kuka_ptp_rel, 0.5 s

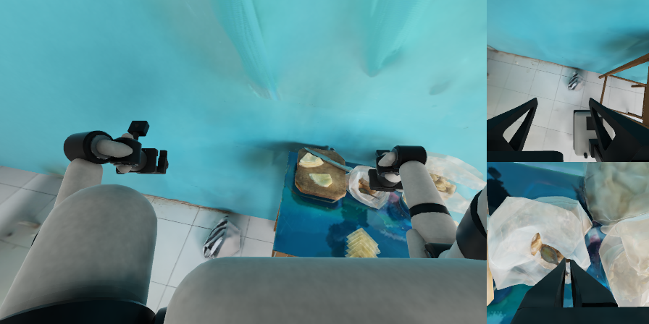R joints -6 25 13 -93 15 77 1, 508 -436 55, 29 -25 -93, -23 -96 19, 7. L joints 10 38 28 -132 63 83 19, 480 345 198, 58 1 -82, 1 -100 0, 89. Torso joints 683. Base. Camera 63 61 645, 70 0 -72, 1 -100 0

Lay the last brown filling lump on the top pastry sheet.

R: PTP_REL {A1 0.91, A2 0.00, A3 0.53, A4 -2.80, A5 0.61, A6 2.45, A7 0.51}
R: GRIP(6.0)
